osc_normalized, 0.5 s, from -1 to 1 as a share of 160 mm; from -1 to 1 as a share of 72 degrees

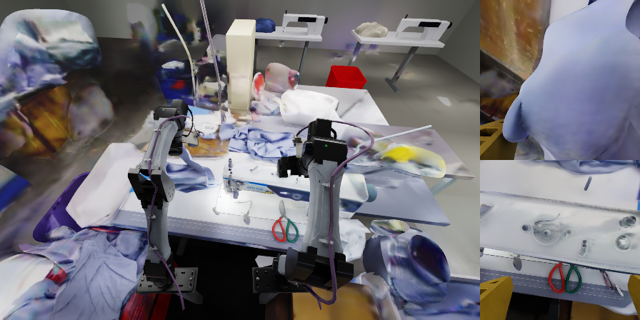R 274 -256 319, 47 -1 -88, 1 -100 1, 93. L 482 238 242, 33 35 -88, -91 -14 -39, 61. Camera -126 -52 828, 66 -1 -75, -1 -100 1

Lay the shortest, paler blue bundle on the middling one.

[0.000, 0.000, 0.000, 0.000, 0.000, 0.000, -1.00, 0.027, 0.318, -0.330, -0.078, 0.099, -0.027, 0.55]
